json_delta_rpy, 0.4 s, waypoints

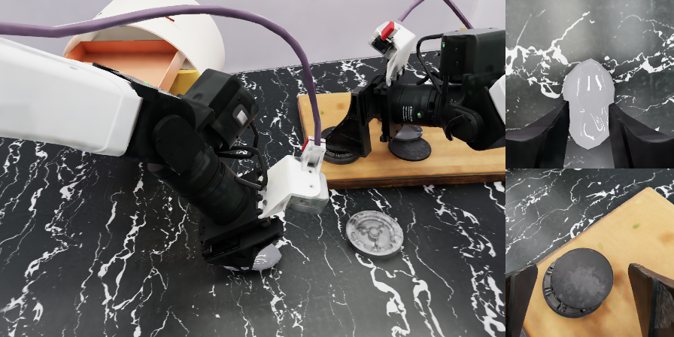R 425 -176 76, 66 70 -27, 72 -70 -2, 88. L 229 6 30, -4 -52 -86, -99 10 -2, 36. Camera -49 4 433, 73 -3 -68, -10 -99 -6

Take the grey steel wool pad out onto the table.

{"right": {"position": {"x": 0.3, "y": -0.1, "z": -0.4}, "rotation": {"roll": -0.1, "pitch": -0.3, "yaw": 0.0}, "grip": 1.00}, "left": {"position": {"x": -6.8, "y": -2.3, "z": -4.1}, "rotation": {"roll": -0.2, "pitch": 1.5, "yaw": -0.7}, "grip": 0.27}}
